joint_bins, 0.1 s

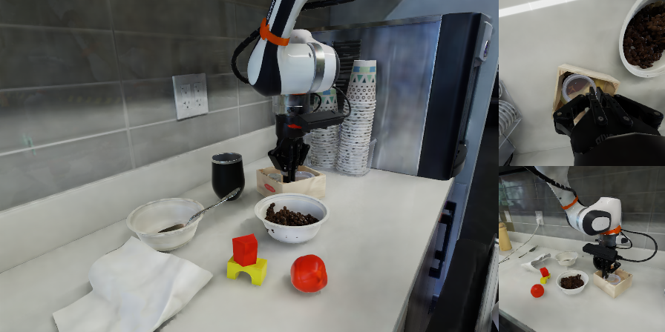R joints 14 19 -29 -132 20 148 -25, 504 -140 59, 0 3 -100, 12 99 3, 8. Camera 89 454 339, 64 -70 -32, -74 -67 -4

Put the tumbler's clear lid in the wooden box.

127 129 129 128 129 129 127 0
